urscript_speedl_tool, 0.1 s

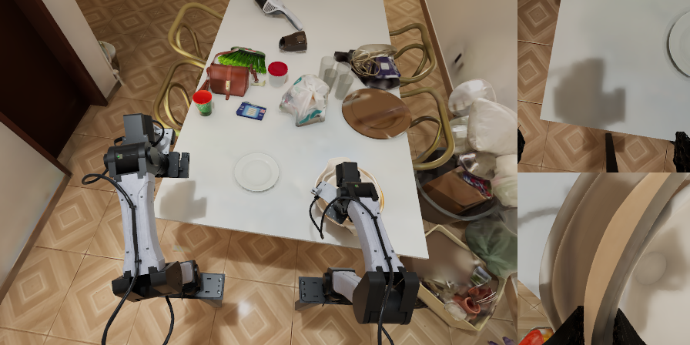R 279 838 344, 12 97 22, 63 -25 74, 19. L -243 655 399, 1 88 47, 100 0 -2, 94. Camera 961, 1 86 50, 100 -2 0

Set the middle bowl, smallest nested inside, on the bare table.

speedl(in_tool([0.009, 0.020, -0.052, -0.18, 0.03, 0.01]), a=5) # right
rq_move(255) # right
speedl(in_tool([0.000, 0.000, 0.000, 0.00, 0.00, 0.00]), a=5) # left
rq_move(0) # left
